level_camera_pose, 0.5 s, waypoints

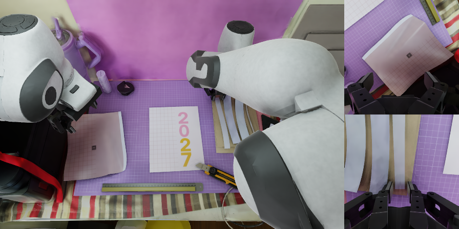R 181 730 473, 1 100 0, -99 1 -11, 26. L -252 581 301, 0 100 0, -52 0 -86, 85. Camera 757, 1 88 47, 100 -1 0
R545683368501600500401501489026 L437645325500600500448500414085

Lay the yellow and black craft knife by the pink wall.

R545682368500600500401500489026 L437645325500600499448499414085
